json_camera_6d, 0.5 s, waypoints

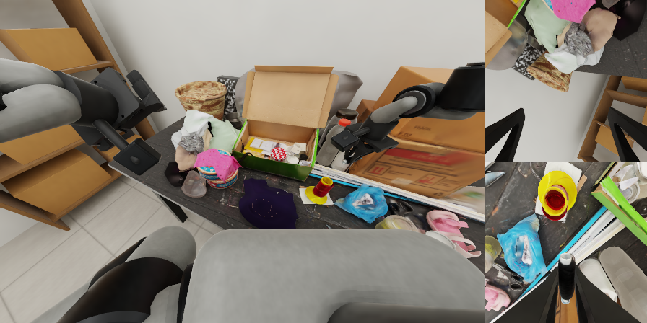R 333 -10 418, 1 68 73, -31 -70 65, 17. L -205 -89 284, 1 -14 99, -82 57 9, 89. Base. Camera 463, -1 -70 -71
{"right": {"position": [0.333, -0.010, 0.418], "rotation": [-0.949, 0.235, -0.208, -0.314, -0.695, 0.647], "gripper": 0.017}, "left": {"position": [-0.205, -0.089, 0.284], "rotation": [0.578, 0.809, 0.108, -0.816, 0.572, 0.086], "gripper": 0.089}, "base": [0.000, 0.000, 0.000]}

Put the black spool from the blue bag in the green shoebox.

{"right": {"position": [0.222, -0.107, 0.501], "rotation": [-0.633, 0.561, -0.534, -0.775, -0.450, 0.445], "gripper": 0.000}, "left": {"position": [-0.205, -0.089, 0.284], "rotation": [0.578, 0.809, 0.106, -0.816, 0.572, 0.085], "gripper": 0.089}, "base": [0.000, 0.000, 0.000]}
